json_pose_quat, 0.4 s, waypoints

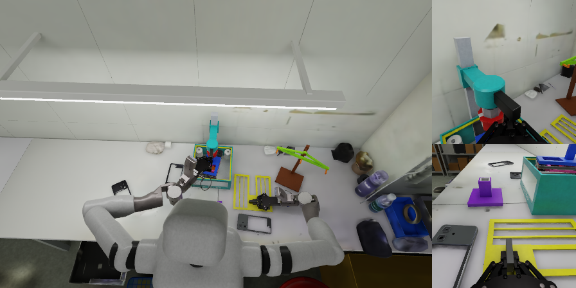R 342 -255 19, 4 94 -33, 100 -4 1, 10. L 477 -19 250, 79 -61 -4, -61 -79 1, 0. Camera -126 -46 1235, 57 1 -82, 3 -100 1
{"right": {"position": [0.342, -0.255, 0.019], "rotation": [0.399, -0.587, -0.565, -0.422], "gripper": 0.010}, "left": {"position": [0.477, -0.019, 0.250], "rotation": [0.225, 0.685, -0.230, 0.654], "gripper": 0.000}}

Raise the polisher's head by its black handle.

{"right": {"position": [0.342, -0.255, 0.018], "rotation": [0.399, -0.588, -0.564, -0.421], "gripper": 0.000}, "left": {"position": [0.478, -0.019, 0.313], "rotation": [0.228, 0.670, -0.228, 0.669]}}
